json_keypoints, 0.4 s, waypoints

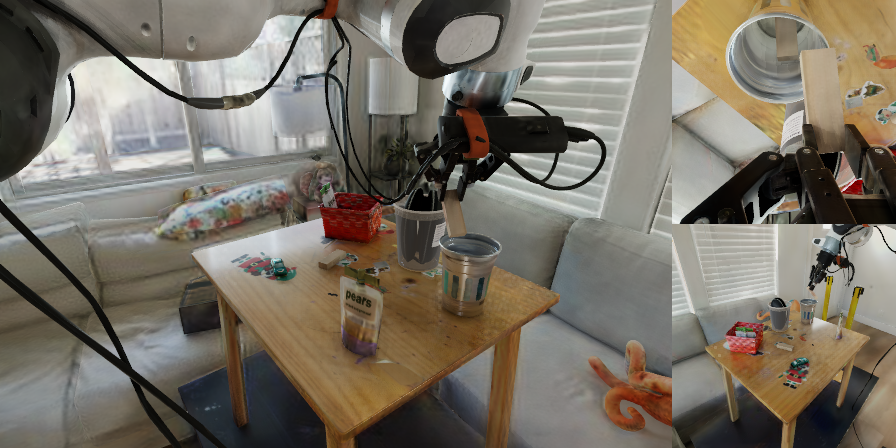R 685 -152 211, 28 29 -91, -70 71 1, 26. Camera 142 -454 402, 64 67 -38, 72 -70 -2
{"arm": {"points": [650.6, -186.9, 321.2, 701.0, -169.0, 211.3, 668.4, -135.9, 211.6]}}

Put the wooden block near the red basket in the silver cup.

{"arm": {"points": [654.0, -215.5, 312.0, 707.4, -175.8, 211.7, 693.2, -161.6, 211.8]}}
